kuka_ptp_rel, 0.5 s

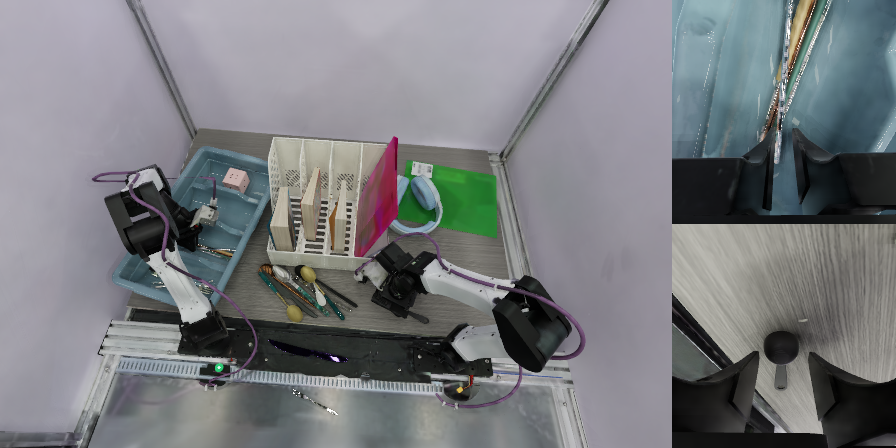R joints 45 77 36 -41 -4 -24, 136 -173 27, 6 16 -99, 93 -36 -1, 53. L joints 31 122 87 -80 18 115, 273 442 33, -20 -48 -86, -96 -10 28, 17. Camera -185 -2 978, 51 2 -86, 7 -100 2

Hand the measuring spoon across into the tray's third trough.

R: PTP_REL {A1 0.07, A2 0.81, A3 -0.80, A4 1.64, A5 0.01, A6 0.06}
R: GRIP(53.7)
L: GRIP(15.9)
